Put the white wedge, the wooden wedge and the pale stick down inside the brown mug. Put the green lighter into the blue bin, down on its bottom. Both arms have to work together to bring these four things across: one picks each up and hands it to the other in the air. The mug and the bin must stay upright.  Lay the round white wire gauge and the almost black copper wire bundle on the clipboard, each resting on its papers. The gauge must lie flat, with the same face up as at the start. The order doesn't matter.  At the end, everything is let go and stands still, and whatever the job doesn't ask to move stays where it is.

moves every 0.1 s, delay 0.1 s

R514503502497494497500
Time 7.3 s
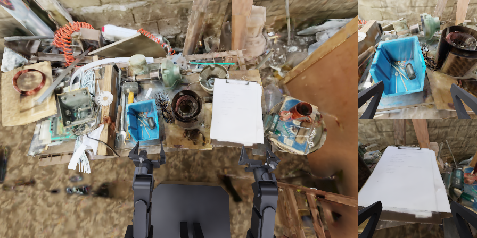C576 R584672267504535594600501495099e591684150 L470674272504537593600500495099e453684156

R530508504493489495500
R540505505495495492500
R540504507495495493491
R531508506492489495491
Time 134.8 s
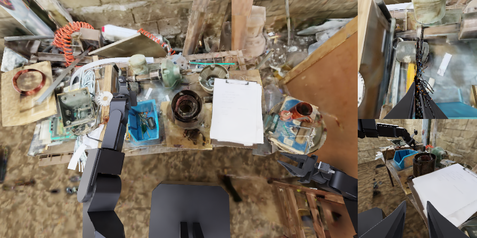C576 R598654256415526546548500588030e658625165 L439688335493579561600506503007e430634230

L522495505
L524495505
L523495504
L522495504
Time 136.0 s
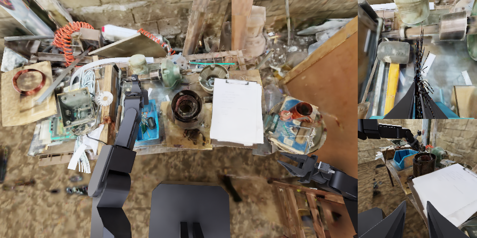C576 R598654256415526546548500588030e658625165 L453688336492579560600507505007e438635234

L522495502500502500494
L521494503
L521494503
L520494503
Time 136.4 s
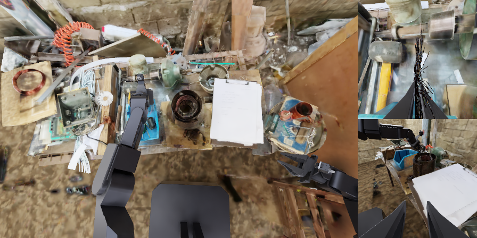C576 R598654256415526546548500588030e658625165 L459688336492580559600507504007e441636235

L519494503
L521494503500502499494
L521494503
L514494504
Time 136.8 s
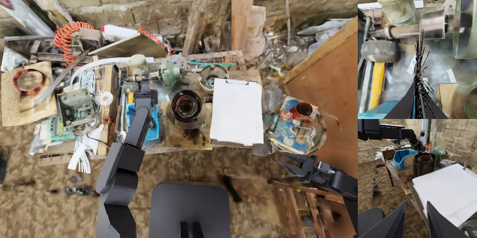C576 R598654256415526546548500588030e658625165 L464688336492581559600507503007e443636236

L507495503
L500491502
L498487502
L498479503
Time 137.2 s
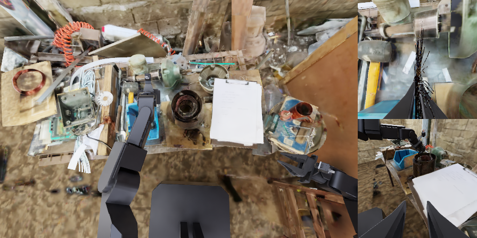C576 R598654256415526546548500588030e658625165 L466688336493581558600507503007e445636236

L499474503
L501468505504501500494
L506466506504501499494
L517471507504502497494
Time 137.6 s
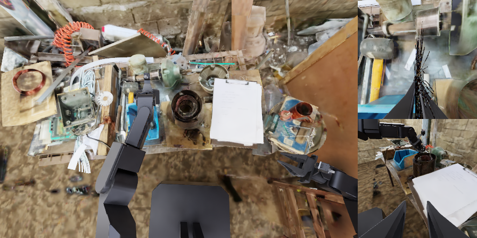C576 R598654256415526546548500588030e658625165 L466685334492583555600507503007e443635236

L525476509504502495494
L526482507503501494494
L528485506502501493494e513503503
L523485506502501494494e511502503
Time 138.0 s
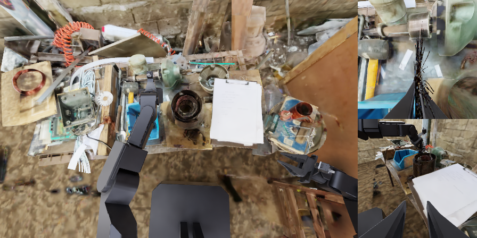C576 R598654256415526546548500588030e658625165 L472682335495583555600504502007e445635237

L512487506503500495494
L507490504502500497494
L507490504502499497494
L511490505502500496494
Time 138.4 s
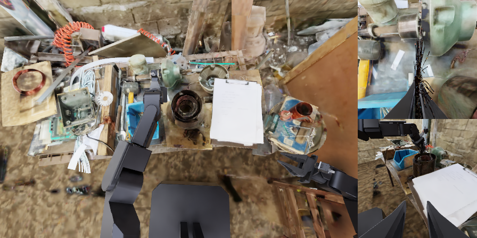C576 R598654256415526546548500588030e658625165 L476681335498583555600501502007e448636237

L513490504502500495494
L511488505502500496494
L511488505502500496494
L509488505502500496494
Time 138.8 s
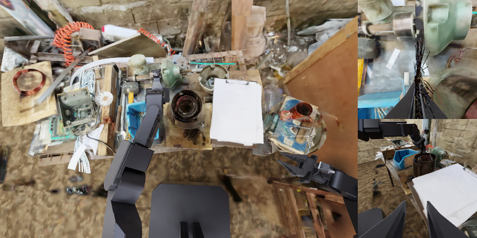C576 R598654256415526546548500588030e658625165 L479682335500584554600499502007e449636238

L506487505502500497494
L503486506503500498494
L503485506503500498494
L503486506503500498494
L503485506503500498494
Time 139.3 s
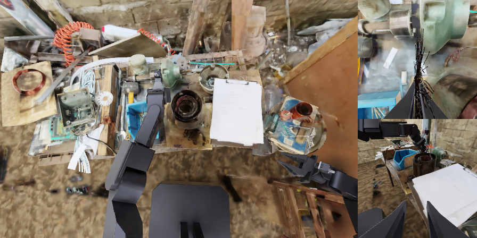C576 R598654256415526546548500588030e658625165 L480682335501584554600498502007e450636238

L503487505
L502491504
L502495501
L502498500
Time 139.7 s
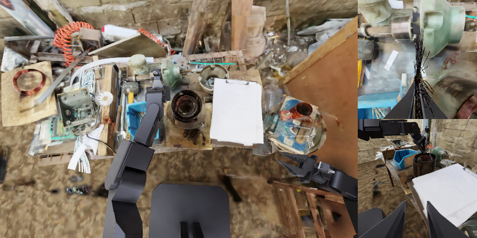C576 R598654256415526546548500588030e658625165 L480679336502583555600496503007e450635238

hold
hold
hold
L491503506504500503494
L483505512508501507494
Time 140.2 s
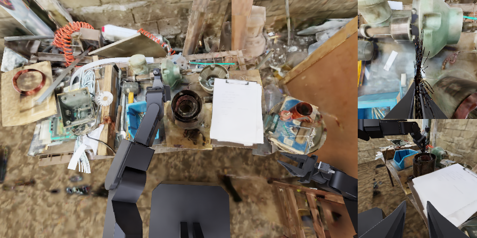C576 R598654256415526546548500588030e658625165 L481678337502582557600496502007e450635238

L474509512508501510494
L470513511508500511494
L474516508505499509494
L477520504502498507494
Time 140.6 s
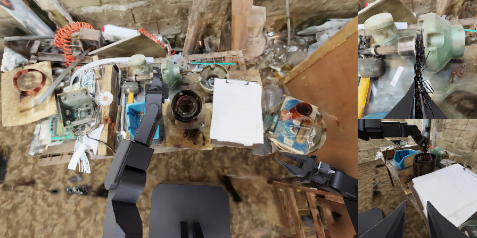C576 R598654256415526546548500588030e658625165 L477679343497573569600505499007e450635238

L484522501500499505494
L491522498
L494519498
L499517497
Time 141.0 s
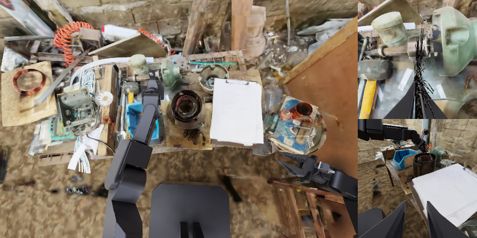C576 R598654256415526546548500588030e658625165 L471684344493571570600509501007e450635238

L499512497
L498508497
L498507494497498502494
L500507490496497502494
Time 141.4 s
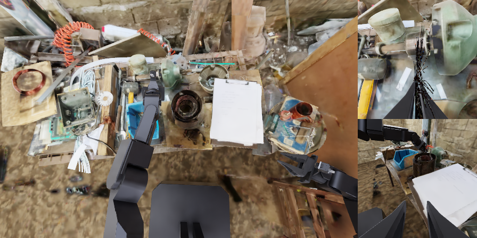C576 R598654256415526546548500588030e658625165 L471686344492571570600509502007e452636239

L503505489496498502494
L506504489496500502494
L504506488496499503494
L502506488496498503494
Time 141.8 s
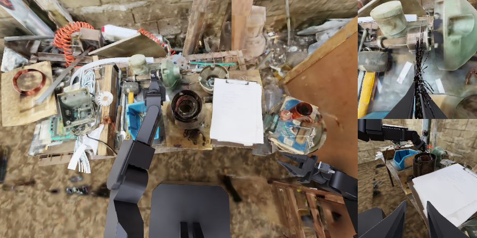C576 R598654256415526546548500588030e658625165 L472686341489575565599510506007e452636238

L503506488496499503494
L502505488497499503494
L502506486
L503506484499499502494
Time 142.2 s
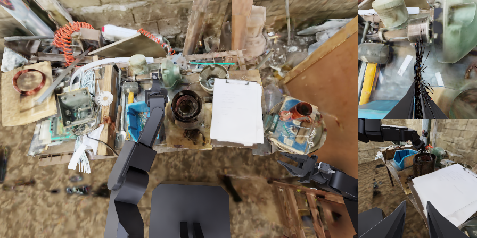C576 R598654256415526546548500588030e658625165 L474686337485578561599512508007e452638237

L501506483
L499505484500500502494
L498504484500499503494
L500505483
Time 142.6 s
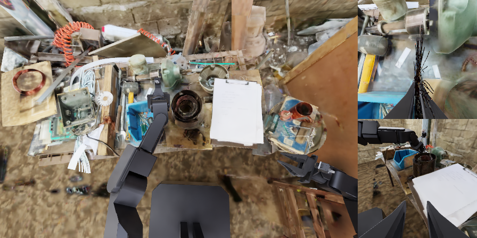C576 R598654256415526546548500588030e658625165 L475686331484578561599512511007e450642234

L502505483500500502494
L500504483
L500505483500499502494
L500504483e496512489
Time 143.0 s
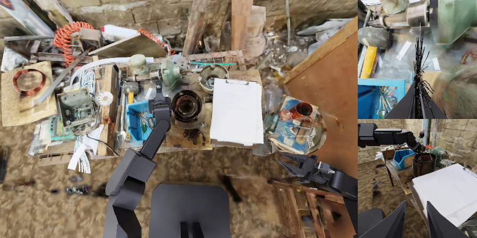C576 R598654256415526546548500588030e658625165 L477686326482578560598513513007e448645231

L502505483499500502494
L502507482
L499503483
L498503481500500502494
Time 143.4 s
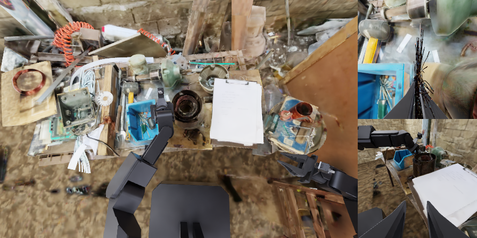C576 R598654256415526546548500588030e658625165 L478687320480578560598514514007e447649228

L499504481
L501506480
L501505480500500502494
L500505480
